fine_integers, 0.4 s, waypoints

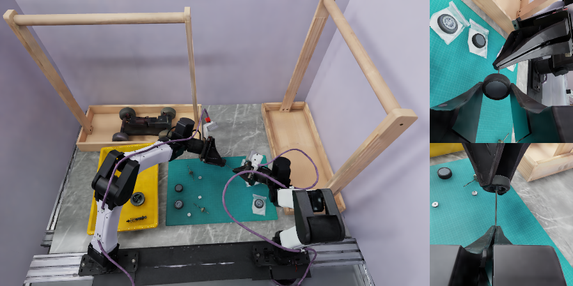R 302 -163 105, 48 87 -15, 88 -46 12, 1. L 333 -104 131, -13 -95 -29, -66 -14 74, 35. Camera -156 -49 972, 57 -3 -82, -5 -100 1
30189,-16300,10464,-16729,-11265,-15413,99,33290,-10444,13073,17227,-7508,3846,3475

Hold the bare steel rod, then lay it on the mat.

29507,-17639,9539,-16755,-11272,-15373,0,33529,-10351,13220,17196,-7519,3954,1914
